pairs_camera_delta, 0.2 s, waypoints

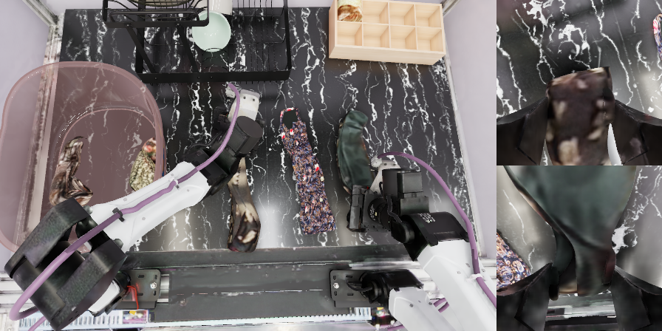R 288 129 688, 1 -5 100, 100 7 0, 60. L -24 -86 706, 16 -60 79, 97 26 -1, 62. Camera 718, 2 -19 -98

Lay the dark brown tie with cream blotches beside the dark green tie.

R: rotation rx=-0.1 ry=-0.2 rz=-0.2 grip=-40 | L: position x=+8 y=-42 z=+24 rotation rx=+2.2 ry=+1.9 rz=+2.9 grip=-40
